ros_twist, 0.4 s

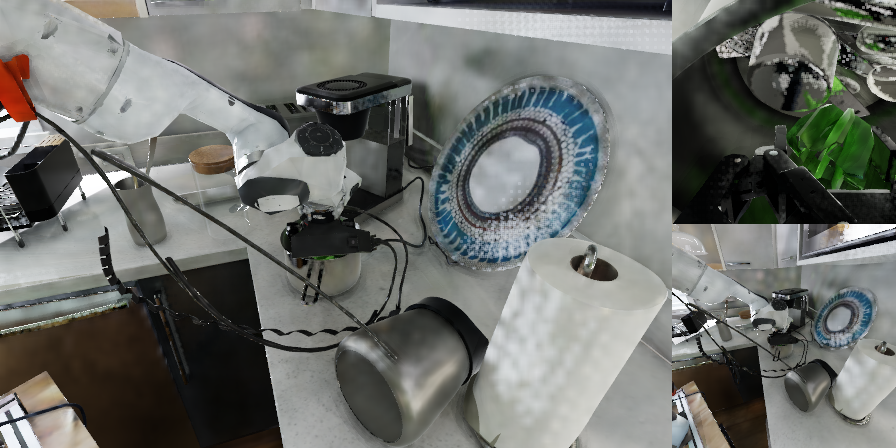R 648 -71 45, 31 32 -89, -71 70 0, 60. Camera 140 -559 536, 64 56 -52, 65 -76 -2

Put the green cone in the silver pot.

twist: {linear: {x: 0.001, y: -0.001, z: -0.001}, angular: {x: 0.00, y: 0.00, z: 0.00}}
gripper: {position: 0.020}
